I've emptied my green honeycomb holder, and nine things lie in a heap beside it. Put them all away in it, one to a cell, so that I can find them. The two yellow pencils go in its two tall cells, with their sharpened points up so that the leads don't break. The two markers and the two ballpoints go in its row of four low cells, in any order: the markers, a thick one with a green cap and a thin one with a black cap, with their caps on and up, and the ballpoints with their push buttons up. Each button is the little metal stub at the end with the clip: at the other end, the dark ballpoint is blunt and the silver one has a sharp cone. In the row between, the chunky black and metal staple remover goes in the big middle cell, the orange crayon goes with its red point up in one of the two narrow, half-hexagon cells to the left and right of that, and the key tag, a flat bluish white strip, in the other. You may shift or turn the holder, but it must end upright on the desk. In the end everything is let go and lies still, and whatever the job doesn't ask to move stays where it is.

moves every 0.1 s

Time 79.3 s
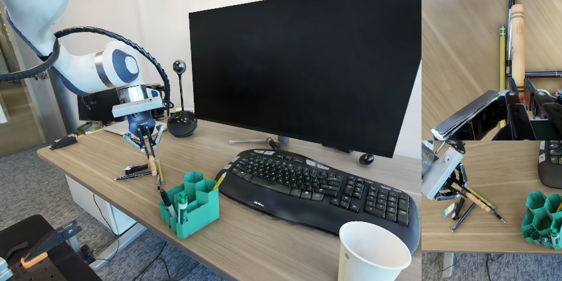C522 R449582415519597486405514472014e415460321

R512465468511520486490
R512465468511520486490
R512464468511520486490
R512464469511520486490
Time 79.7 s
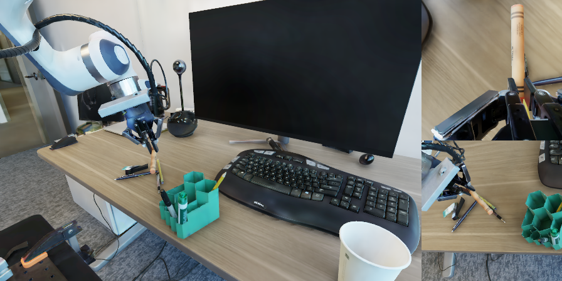C522 R453575409529595492404528491014e411450316

R512464470512521486490
R512465470512521487490
R512466471512521487490
R513467471512520487490
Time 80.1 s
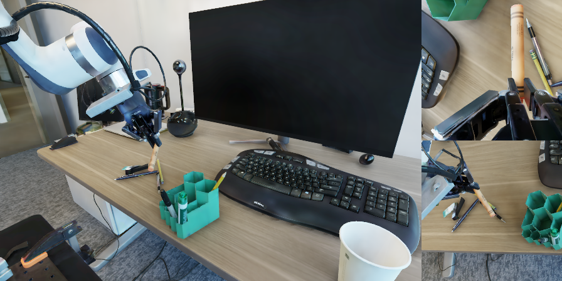C522 R458567402541591496410541516014e406442310

R514468472512520486490
R515470472512520486490
R515473471512520486490
R517475471513520486490
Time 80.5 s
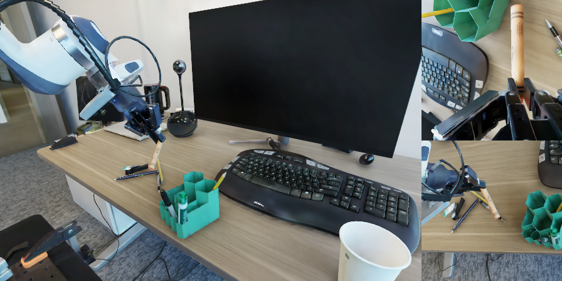C522 R464560394555584497425551542014e401437304

R518477470513521487490
R519477470513521487490
R519477470512521486490
R519476470511521486490
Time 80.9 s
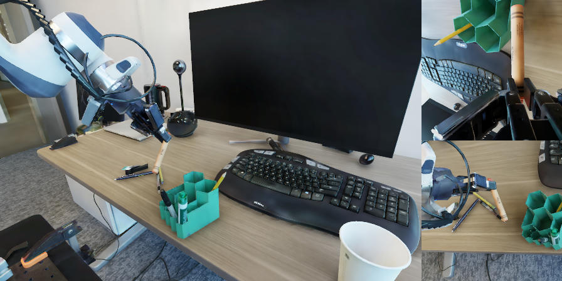C522 R470557386564577495442552563014e399434301

R519475469511521485490
R520474469511521485490
R521474469511521484490
R521473469511521484490
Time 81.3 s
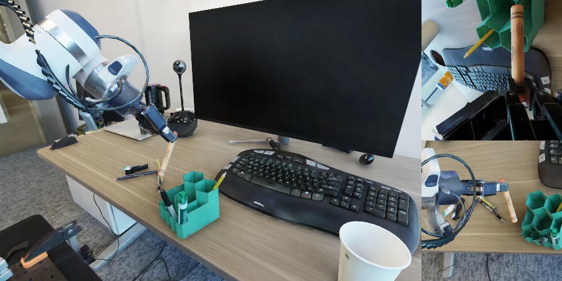C522 R476553378572569490464549579014e398433299

R521473470511522484490
R521474470511522484490
R521476471511521484490
R521480471511521484490
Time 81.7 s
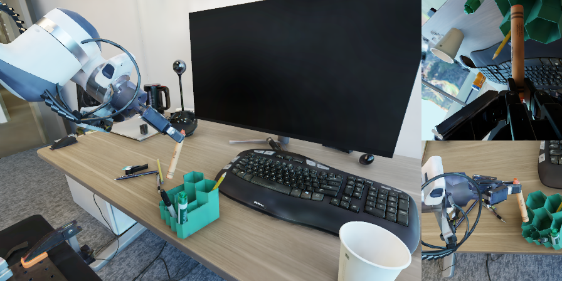C522 R482549369578560481490542590014e397432299

R522484470511521484490
R522488472510521484490
R521491475509519485490
R518493482506515487490
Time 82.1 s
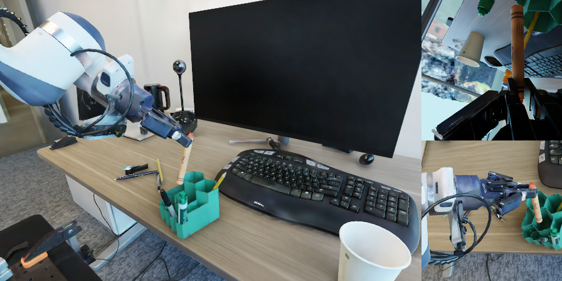C522 R488549360580554472513530594014e397433300

R514496487505513488490
R512497491504511489490
R510498493503510490490
R510497496502509491490
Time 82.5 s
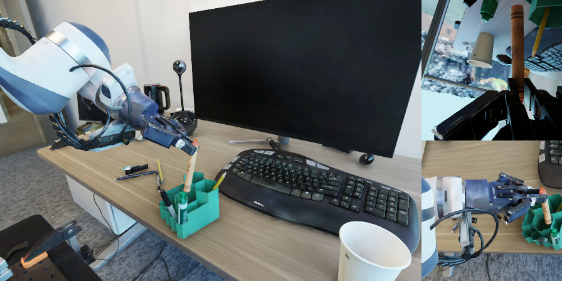C522 R490551356580550467525523594014e396435302

R508494499500507493490
R507495502500506494490
R505496503500506495490
R505498503500507495490
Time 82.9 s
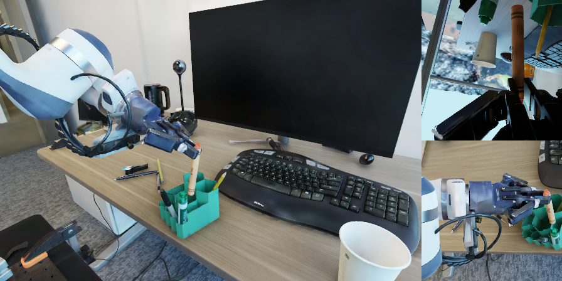C522 R491552355581547465529519594014e396437304

R504499502500507495490
R504498503499506496490
R504496504499504497490
R503494504498504498490
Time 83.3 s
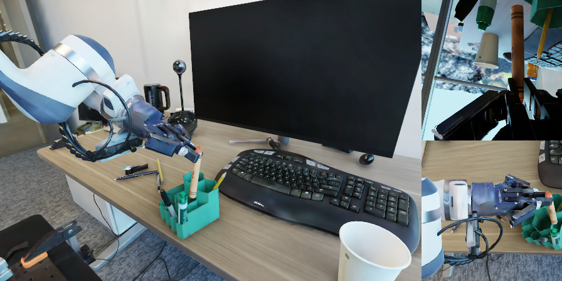C522 R492554354581546464532518593014e395438306

R503492504498503498490
R502492504498503498490
R502492504498503498490
R502494504498502499490
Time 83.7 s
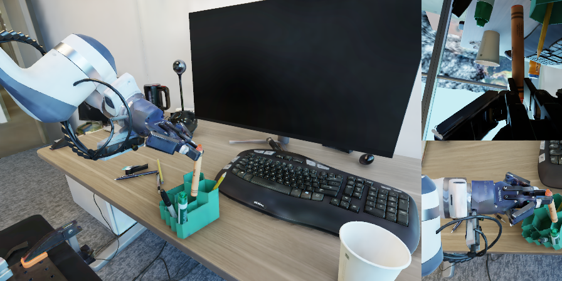C522 R492553355581545463533517593014e395439307

R500496503
R499499502
hold
hold
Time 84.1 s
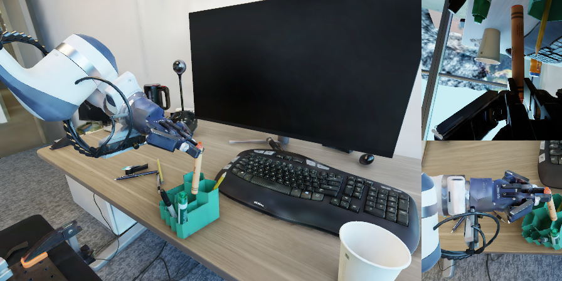C522 R492552356581544461534518592014e395439308

hold
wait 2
R501502500
R502505501
R502510501
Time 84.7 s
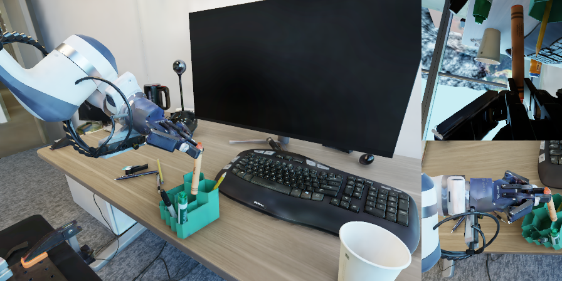C522 R492552356581544461534519592014e395440308

R502514502
R502517503
R503519505
R503520506
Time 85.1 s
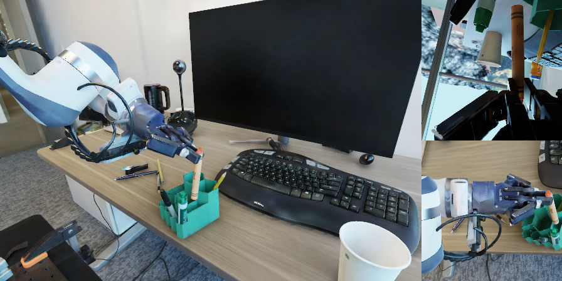C522 R492555355581543460535521591014e395442310

R503521506
R503522506
R503523505503500500490
R502525504503500500490
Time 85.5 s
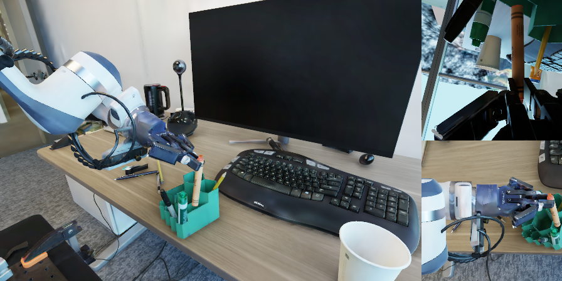C522 R492560355581543459534522591014e395445313

R501527504504500500490
R501522504504499500490
R502520504504499500490
R502519504504500500490
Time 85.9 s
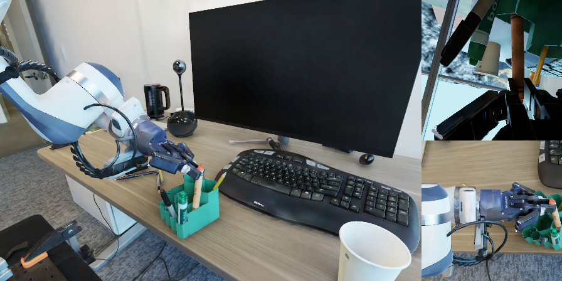C522 R492565355581542459534523591014e395448316

R502518504505500500490
R502515504505500500490
R501514504504500500490
R501514503504500500490
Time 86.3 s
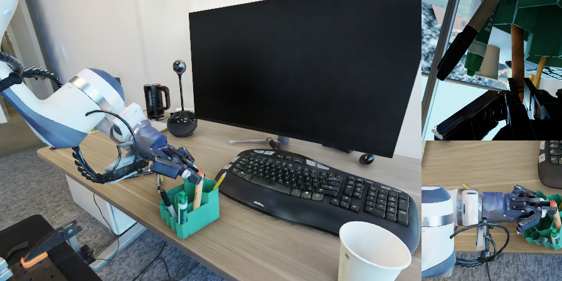C522 R492568355581542459534523591014e395450317

R501515504504500500490
R500513502505500500490
R499511500505500500490
R499508500505500500490
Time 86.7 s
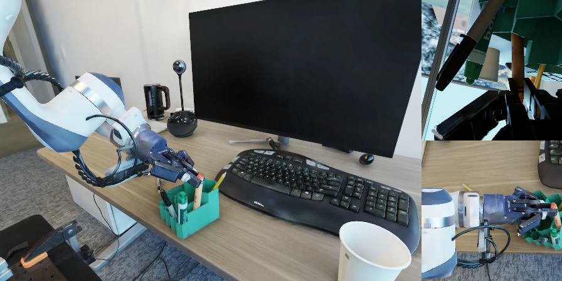C522 R492570355581542459535522591014e395451318

R499507501504499500490
R500506501504499500514
R500506501504499500508
R500506501504499500508
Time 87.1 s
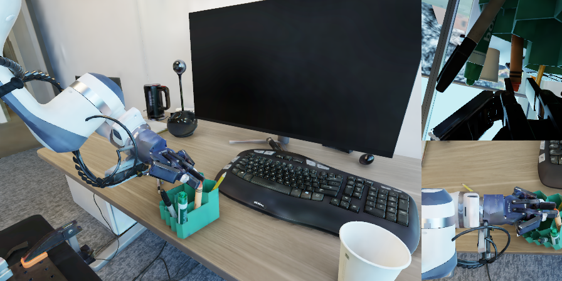C522 R492570355581542459535522591023e395451318

R500506501504499500500
R500505500503499500500
R501503499
R502500499
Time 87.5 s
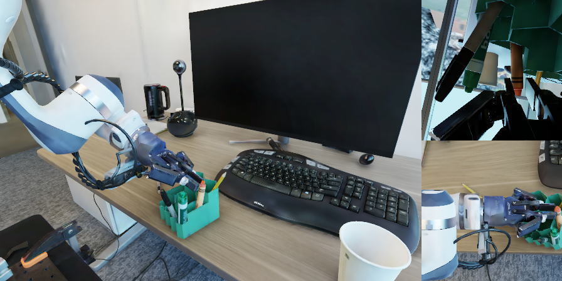C522 R491572355581544460535519592021e395451318

R502499499
R502498500
R502497500
R501497500
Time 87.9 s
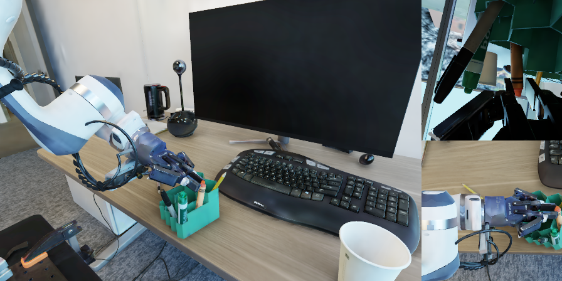C522 R492572355581544461534519592021e395451318

R500498500
hold
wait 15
R496496502
R491493504
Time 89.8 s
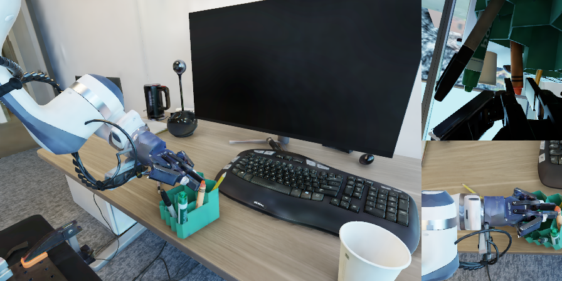C522 R491571355581544461534519592021e395451318

R483487509
R477482511500500501500
R472476515499499505500
R469474517498498508500
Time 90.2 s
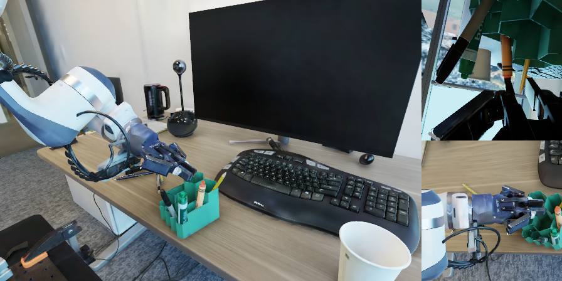C522 R486567361582545465530518594021e393447315

R468475522497496514500
R469477525497494519500
R470485529497493523500
R471494533497491525500
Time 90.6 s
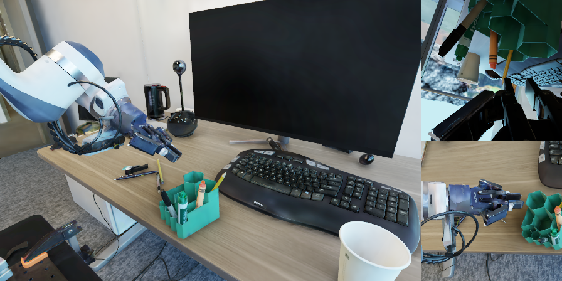C522 R477560370577557471519524595021e394441309

R480500525498494519500
R482507529498493519500
R480513533498492521500
R483513529498494517500
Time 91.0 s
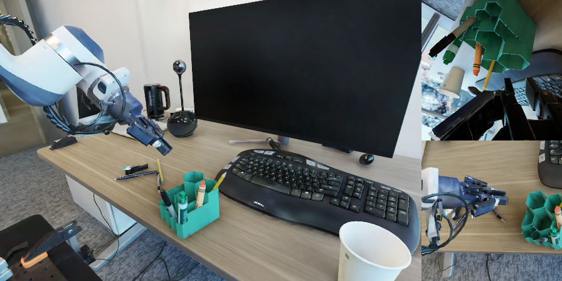C522 R471560377567570476506527596021e397438306

R482513533498493518500
R480514537498492520500
R483514532499493517500
R483515535499493518506
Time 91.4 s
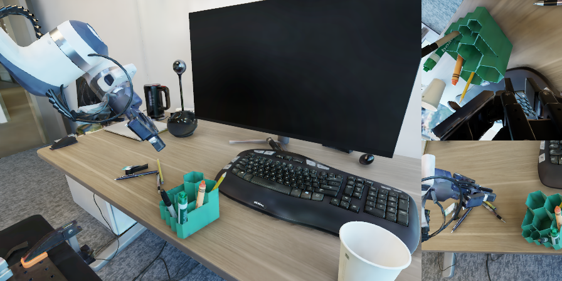C522 R465562386557580481493528596022e400438306

R481517538498492520506
R484517533498493517500
R483520538498492518500
R481524541498491520500
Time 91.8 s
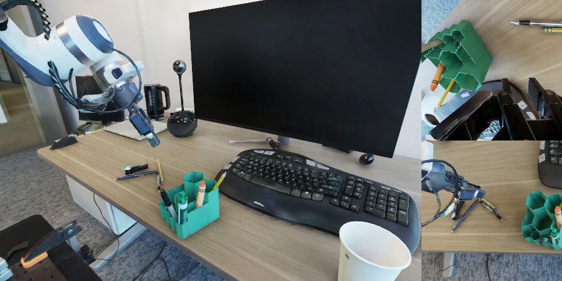C522 R459562394544588485480527594027e403440307

R484524535498493517500
R483526538498493518500
R481529540498492520500
R484527534497494517500
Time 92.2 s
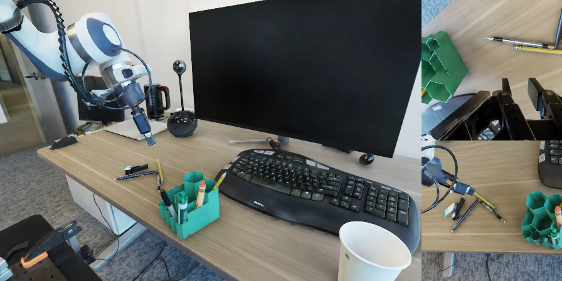C522 R453565403531595488467522592027e407444311

R483531535497493519500
R481534536496492521500
R483531530496494518500
R482534533496493520500
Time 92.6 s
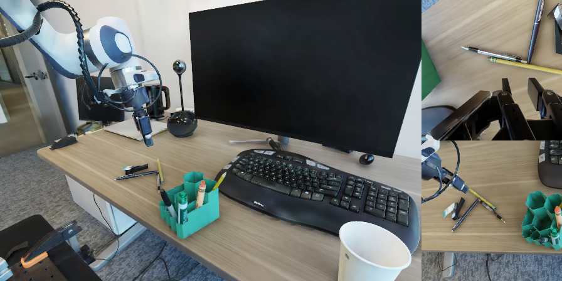C522 R449570411517598490456517588027e412450315

R479537535496492522500
R482533530496493519500
R483536530497493519500
R483538529497493519500
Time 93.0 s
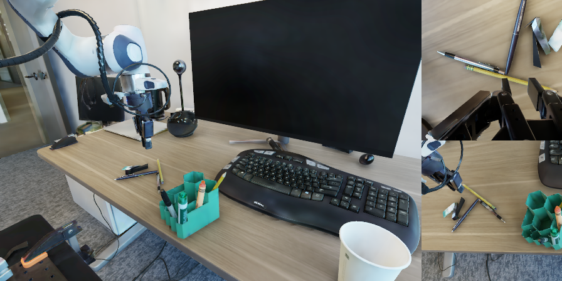C522 R444575418503599489446511583027e417459320

R483535525497495518500
R487537521497496516500
R490536516497497515500
R491535512497498513500
